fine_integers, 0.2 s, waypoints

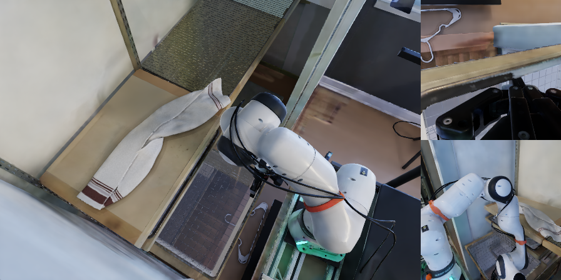R 227 -92 -364, -4 56 -83, 11 83 55, 0. Camera 247 318 920, 20 -40 -89, -89 -45 0
22702,-9164,-36429,-1396,-29373,-8937,40

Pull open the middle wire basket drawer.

21428,-9814,-37012,-1230,-28989,-8422,8
